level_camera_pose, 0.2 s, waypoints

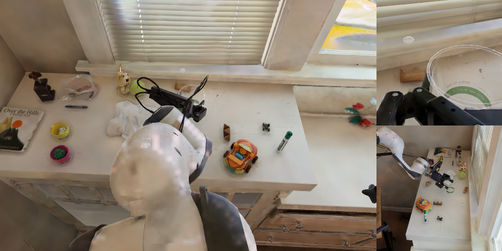R 15 689 602, 41 30 86, 90 0 -43, 88. Camera 775, 0 82 57, 100 0 0
R504672401541530586590500457088

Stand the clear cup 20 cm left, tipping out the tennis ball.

R504674401541529587591500458088
